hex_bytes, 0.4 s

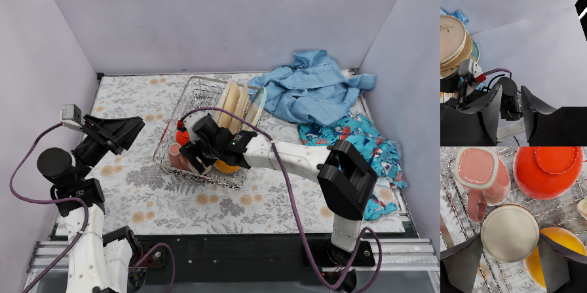R -81 740 412, -55 70 44, 61 -2 79, 67. L -213 506 377, 57 -15 81, 8 -97 -24, 26. Camera 849, -2 86 52, 100 2 0

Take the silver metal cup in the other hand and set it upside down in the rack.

7FF7FB7F98008008007388007FC800800800800B7D
